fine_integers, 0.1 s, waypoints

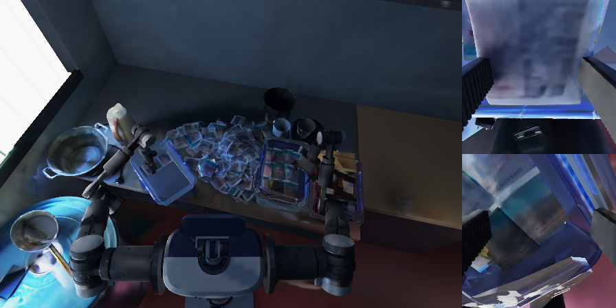R 452 -419 205, -7 2 -100, -73 -69 3, 74. L 546 378 136, -5 7 -100, -78 -62 0, 64. Camera -128 -27 1410, 51 -3 -86, -1 -100 2
45227,-41939,20539,28771,-12407,-1069,7370,54577,37786,13625,-27894,13501,1163,6364

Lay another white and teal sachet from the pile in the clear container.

45139,-42132,20458,28755,-12414,-1099,7370,54388,39647,6306,-28355,12561,1040,5920
